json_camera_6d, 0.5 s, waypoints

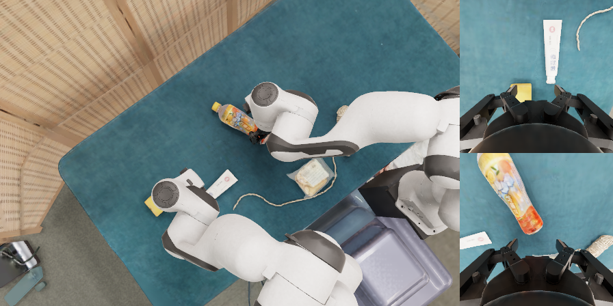R 137 -63 1358, 15 26 95, 86 -52 1, 85. L -154 146 1347, 2 13 99, 67 74 -11, 85. Camera 1444, 0 -12 -99
{"right": {"position": [0.137, -0.063, 1.358], "rotation": [-0.495, -0.815, 0.302, 0.856, -0.516, 0.012], "gripper": 0.085}, "left": {"position": [-0.154, 0.146, 1.347], "rotation": [0.743, -0.665, 0.076, 0.669, 0.735, -0.108], "gripper": 0.085}}

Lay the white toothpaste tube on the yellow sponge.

{"right": {"position": [0.063, -0.107, 1.359], "rotation": [-0.736, -0.573, 0.360, 0.636, -0.768, 0.078], "gripper": 0.085}, "left": {"position": [-0.081, 0.142, 1.363], "rotation": [0.742, -0.665, 0.078, 0.670, 0.736, -0.100], "gripper": 0.085}}
